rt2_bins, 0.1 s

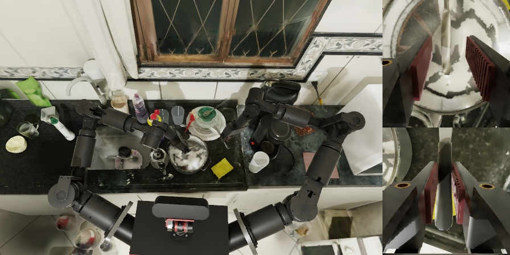R 409 -196 345, 12 14 -98, 41 -91 -8, 14. L 352 5 337, 17 -30 -94, -86 -50 0, 34. Camera -131 -18 1432, 48 1 -88, 5 -100 2

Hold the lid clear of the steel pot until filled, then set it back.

0 128 128 128 128 128 128 227 129 127 124 128 128 128 154
